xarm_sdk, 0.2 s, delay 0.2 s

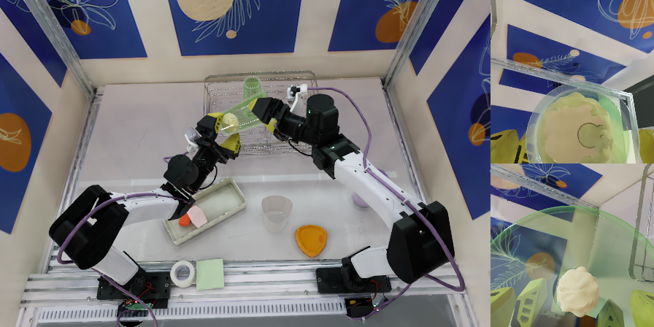R 364 -50 310, 57 80 -18, 22 -37 -90, 78. L 353 27 275, 81 -55 21, 5 42 91, 80. Camera -169 -18 968, 50 0 -86, -2 -100 -2
right.set_servo_cartesian([363.9, -50.4, 309.7, -101.5, -22.8, -31.2])
right.set_gripper_position(716)
left.set_servo_cartesian([352.5, 27.4, 274.9, 77.0, 21.7, 51.2])
left.set_gripper_position(732)

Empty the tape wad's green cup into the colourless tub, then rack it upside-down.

right.set_servo_cartesian([363.9, -50.4, 309.7, -101.5, -22.9, -31.2])
right.set_gripper_position(343)
left.set_servo_cartesian([370.1, 17.5, 278.3, 78.0, 21.2, 51.0])
left.set_gripper_position(729)
